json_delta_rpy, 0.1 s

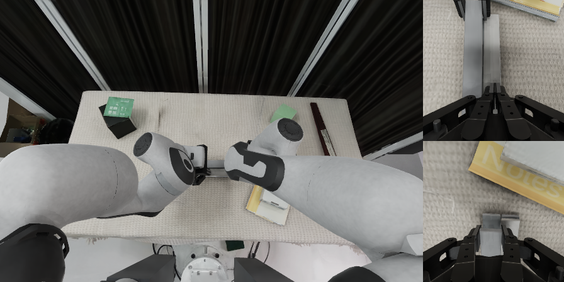R 466 -137 40, -1 18 -98, -100 -4 0, 28. L 429 7 37, 1 -50 -87, -100 -2 0, 1. Camera 234 -2 863, 36 0 -93, 4 -100 2

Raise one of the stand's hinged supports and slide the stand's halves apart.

{"right": {"position": {"x": 9.9, "y": 0.5, "z": 1.2}, "rotation": {"roll": -0.2, "pitch": 0.1, "yaw": -0.1}, "grip": 0.00}, "left": {"grip": 0.00}}
